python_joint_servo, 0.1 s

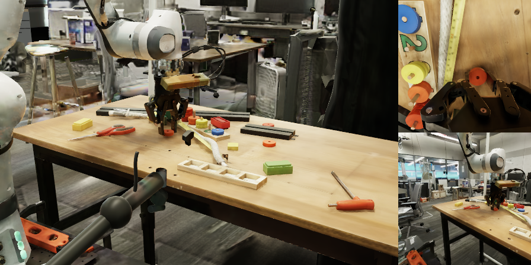R joints -5 21 8 -116 -3 136 -64, 601 30 18, 1 -1 -100, -93 36 -1, 35. Camera -446 -809 437, 78 54 -30, 57 -82 0
arm.servo_j([-0.084, 0.365, 0.138, -2.022, -0.054, 2.381, -1.124])
arm.gripper.move(0.035)

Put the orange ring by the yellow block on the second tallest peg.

arm.servo_j([-0.089, 0.301, 0.143, -2.001, -0.039, 2.291, -1.133])
arm.gripper.move(0.012)
